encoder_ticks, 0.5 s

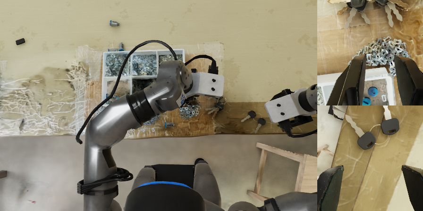R joints -109 -87 119 30 45 -36 85, 249 -276 49, -10 28 -96, 95 31 -1, 55. L joints -113 22 -75 25 -35 57 -69, 294 -64 67, -6 -35 -93, -99 13 1, 27. Camera 138 -1 690, 21 5 -98, 0 -100 -5
811,1063,3399,2388,2557,1644,3011,55,759,2300,1198,2336,1654,2701,1260,27

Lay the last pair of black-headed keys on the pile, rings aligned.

815,1062,3402,2331,2519,1615,2979,55,839,2633,1237,2137,1631,2560,1194,26
